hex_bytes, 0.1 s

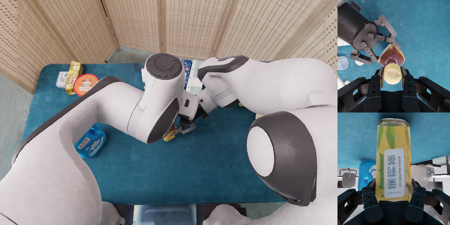R 9 728 222, -79 38 -47, 51 0 -86, 55. L -6 612 214, 0 100 2, -29 2 -96, 28. Camera 849, 0 93 37, 100 -1 0

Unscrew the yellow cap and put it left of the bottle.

7EC8058137EC7F17F6D2A8037FC803800800800FF6
